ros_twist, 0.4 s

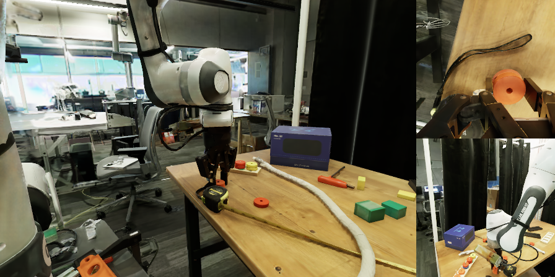R 446 113 23, 0 -1 -100, 100 7 0, 36. Camera 63 -306 276, 63 75 -21, 76 -65 -2

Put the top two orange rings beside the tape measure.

twist: {linear: {x: 0.000, y: 0.000, z: -0.010}, angular: {x: 0.00, y: 0.00, z: 0.00}}
gripper: {position: 0.000}
